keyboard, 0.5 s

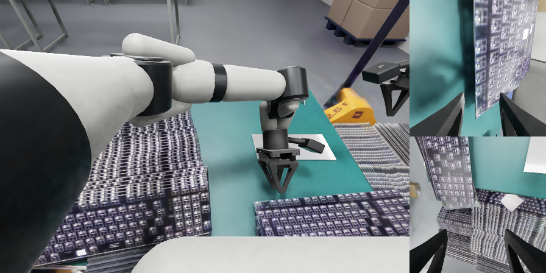R 428 277 331, 1 94 -34, -2 34 94, 59. L 178 426 250, 8 71 -70, 7 -70 -71, 35. Base. Camera 481, 1 72 70, 100 -1 0

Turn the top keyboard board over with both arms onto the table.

L> d5 f28 s27 e1
